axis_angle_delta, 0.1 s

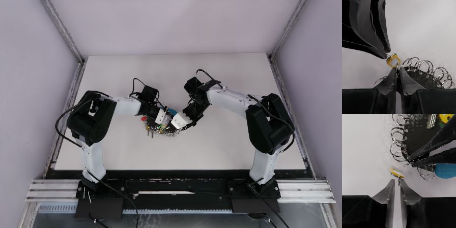R 287 -54 71, -18 45 -88, 69 69 21, 3. L 284 -10 67, -31 -91 -28, -81 41 -42, 2. Camera -115 -1 853, 49 3 -87, 0 -100 -3

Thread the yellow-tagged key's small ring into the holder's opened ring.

right position: -1.2 0.0 1.1; rotation: 0.37 0.91 0.19 10.5; gripper: 0.0
left position: -0.2 -0.3 1.2; rotation: -0.17 -0.97 0.17 5.7; gripper: 0.0
